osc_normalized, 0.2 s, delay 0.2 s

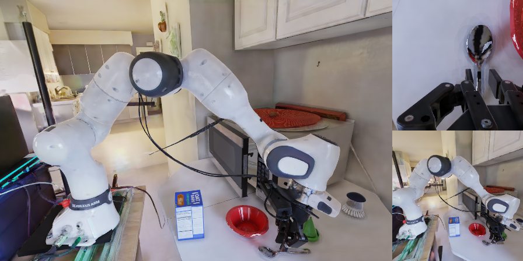R 588 -196 41, -25 3 -97, 13 99 0, 27. Camera 279 -616 551, 14 95 -28, 99 -16 -5

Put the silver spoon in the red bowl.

[-0.002, 0.001, 0.000, -0.003, 0.003, 0.007, 0.41]
